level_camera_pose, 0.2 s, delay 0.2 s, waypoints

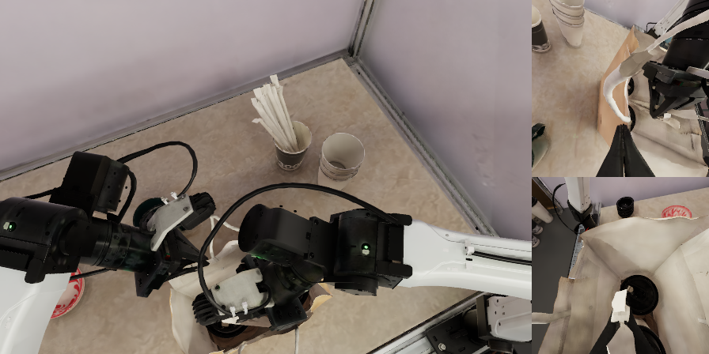R -37 543 34, -60 70 -39, -41 15 90, 5. L -97 515 107, 73 68 -3, 37 -43 -82, 2. Camera 762, 0 90 44, 100 0 0
R491636258440570461459515590005 L476629277573568497537457418002

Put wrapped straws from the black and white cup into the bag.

R491641258441572463460514591003 L476629277574568498537457418000
